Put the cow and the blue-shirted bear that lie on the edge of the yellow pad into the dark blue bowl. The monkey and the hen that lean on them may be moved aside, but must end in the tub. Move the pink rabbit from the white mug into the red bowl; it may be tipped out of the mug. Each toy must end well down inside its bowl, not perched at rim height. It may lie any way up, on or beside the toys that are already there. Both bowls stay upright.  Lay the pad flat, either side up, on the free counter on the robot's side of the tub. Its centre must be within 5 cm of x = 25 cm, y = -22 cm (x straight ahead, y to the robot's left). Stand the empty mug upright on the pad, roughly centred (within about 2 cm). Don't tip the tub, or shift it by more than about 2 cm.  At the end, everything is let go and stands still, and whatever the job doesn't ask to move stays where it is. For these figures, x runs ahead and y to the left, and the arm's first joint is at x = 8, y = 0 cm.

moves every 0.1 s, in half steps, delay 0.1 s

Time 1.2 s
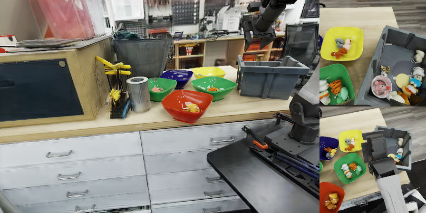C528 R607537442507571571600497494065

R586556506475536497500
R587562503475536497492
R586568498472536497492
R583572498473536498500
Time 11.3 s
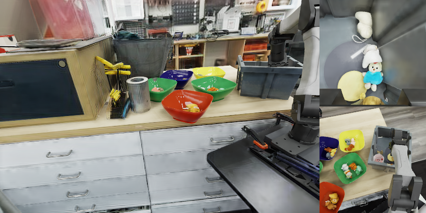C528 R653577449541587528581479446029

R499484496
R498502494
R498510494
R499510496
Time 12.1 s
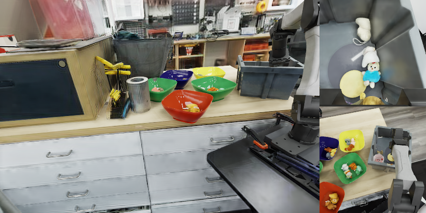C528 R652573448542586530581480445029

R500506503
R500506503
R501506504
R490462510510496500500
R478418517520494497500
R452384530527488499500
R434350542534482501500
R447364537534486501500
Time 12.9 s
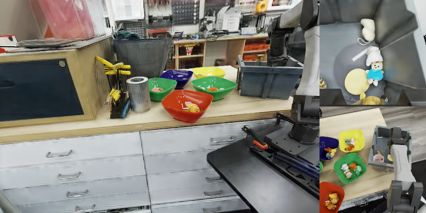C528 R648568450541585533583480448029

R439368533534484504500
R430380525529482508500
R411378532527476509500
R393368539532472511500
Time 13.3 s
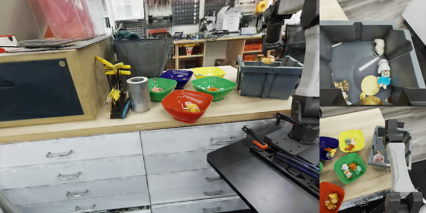C528 R640552457539579547587486452029

R393386536530472512500
R404410530526476513500
R413430523520480512500
R439446513515486509500
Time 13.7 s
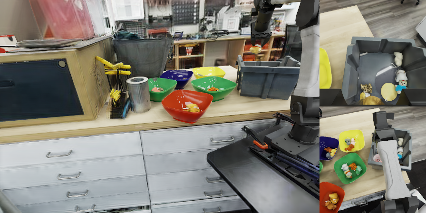C528 R624539465529574561593493463029

R437458520515486509500
R429474526512484508500
R418480535513482510500
R432482533510484510500
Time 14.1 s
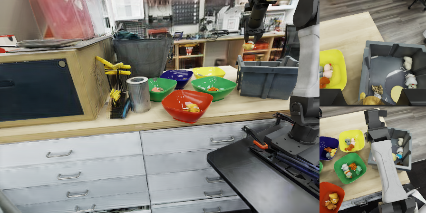C528 R614534467524571566595496469029

R433492541510484510500
R431498545512484511500
R420502551513484510500
R431496545513484510500
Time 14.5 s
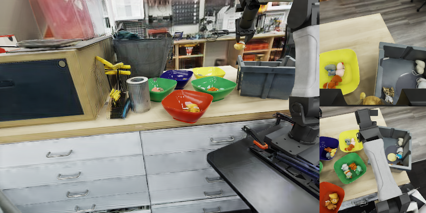C528 R604535471518571568597498476029

R427492550517484512500
R427490553519484511500
R416490562520484512500
R428488554519486511500
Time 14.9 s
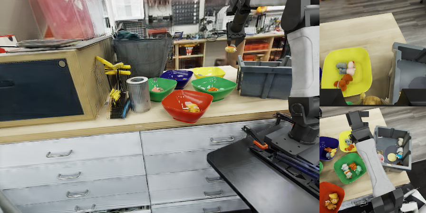C528 R593538475512571570599500483029

R426492551517484512500
R425494550517484512500
R415494557518482513500
R429492549518484513500
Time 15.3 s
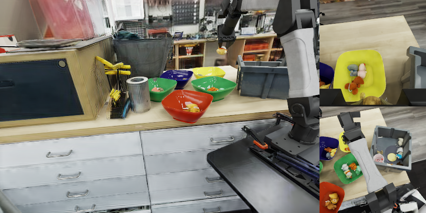C528 R583541480506569572599502489029

R422496547518482513500
R422496547518482513500
R411502552518482513500
R424502545516484513500
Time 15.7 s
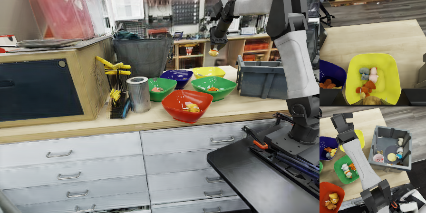C528 R572543484499566575600505497029

R421502545516482513500
R421496545518482513500
R411496552521480514500
R424492543518482513500
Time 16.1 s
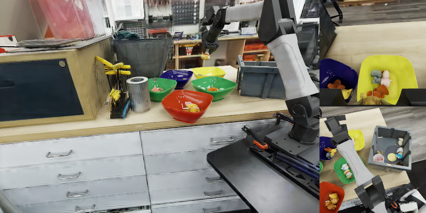C528 R562548489493565576600507503029

R420496541518480513500
R417498540518480513500
R409500547521478514500
R424496540520480512500
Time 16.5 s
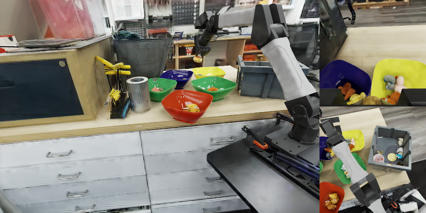C528 R551552492486562577599510511029

R421500535520480512500
R419502536520478512500
R410504544523476513500
R426500536519480511500
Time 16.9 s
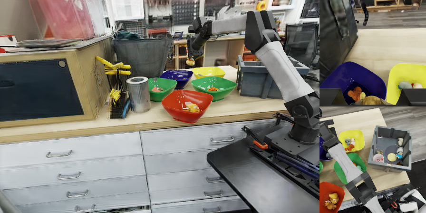C528 R540556496478558579598513518029

R425506531519478511500
R422508531519478511500
R412512537523476513500
R428506532519478511500
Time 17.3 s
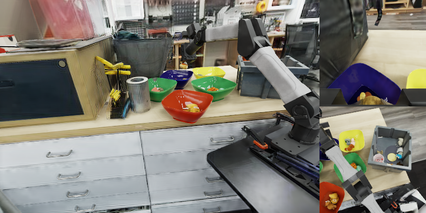C528 R530562499471554579596514525029

R427514524519478511500
R427518524519478511500
R420520528523476513500
R433512525520478509500
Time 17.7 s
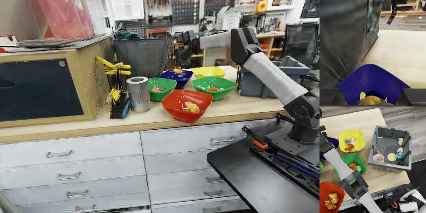C528 R521569501464551578593516533029

R440524517516480508500
R450524514513482507500
R455524518513484507500
R464514516513486507500
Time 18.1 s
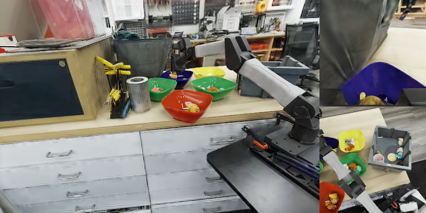C528 R514577502459549577591516539029

R474512513511488504500
R482508509508490504500
R483506508508492504500
R485508507507492505500
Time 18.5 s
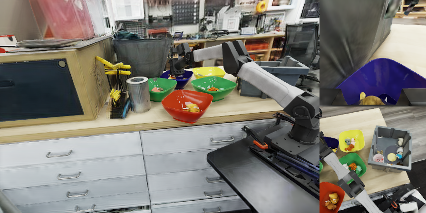C528 R512582502458549576590516540029

R486508508505492503500
R487512506505492503500
R487518506504492502500
R488518504504492502500
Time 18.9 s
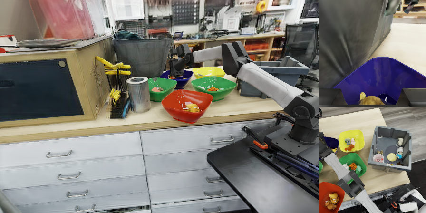C528 R512583502458549576590516540029

R488518504504492502500
R488512504504492502500
R487506506505492503519
R487502506505492503519
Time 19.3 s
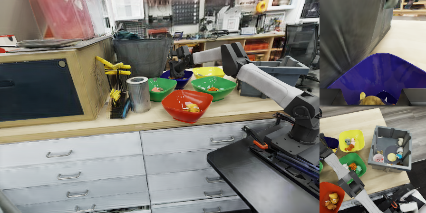C528 R512586502458550576590516540033

R487498506505492503510
R487496506507492505500
R487494506507492505500
R489494506507492502500
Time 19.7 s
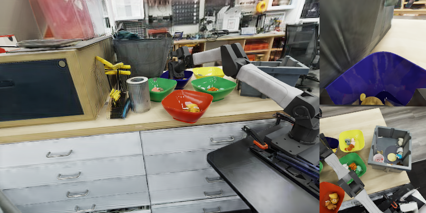C528 R512587502457550575590516541048

R492500503504494502500
R497502502
hold
R502496503
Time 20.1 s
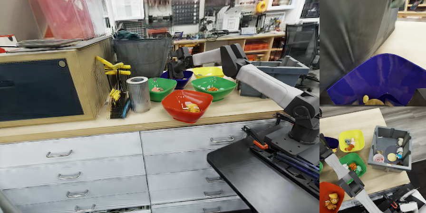C528 R510587502454548575588516544048

R502494503
R502494503
R502496503
R502496503
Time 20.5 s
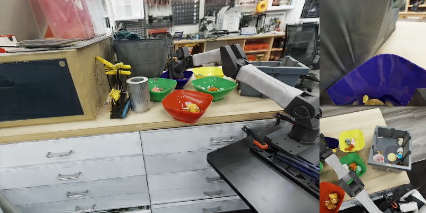C528 R510587502454548575588516544048

hold
R503504498
R503510498
R503510498
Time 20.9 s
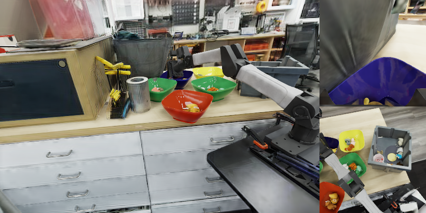C528 R510585503453546575588516544048

R502510496
R502510496
R503508498
R500460500505502503500
R495412504512502508500
R513372500514500504500
R533326499518498501500
R529332498517498502500
R520348497518498503500
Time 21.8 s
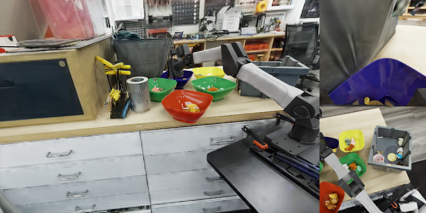C528 R510580502453546575588515545048

R542376492510496497500
R567410485502494486500
R588420479498492478500
R579424481498494481500
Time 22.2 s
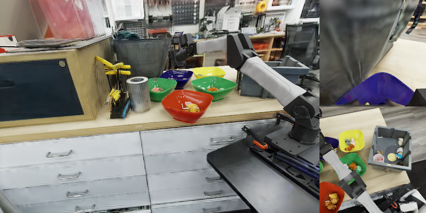C528 R514568502453544576587511548048

R581416474499492480500
R579412468501490479500
R584414458499486476500
R571420464501488482500
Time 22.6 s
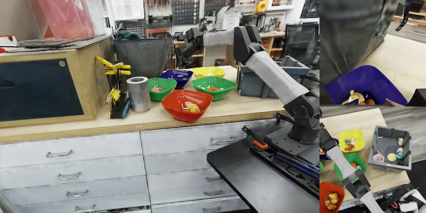C528 R526564501456551574587503550048

R577424465501490482500
R583432460498488478500
R591434453496486475500
R576436460498488481500
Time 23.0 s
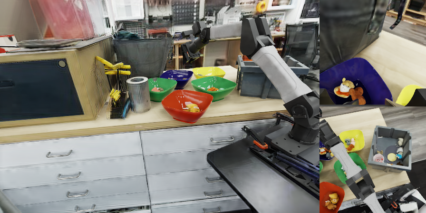C528 R537560498458557571584495554048

R579434458499490480500
R581434454498488478500
R589436448499486476500
R574438454499488480500
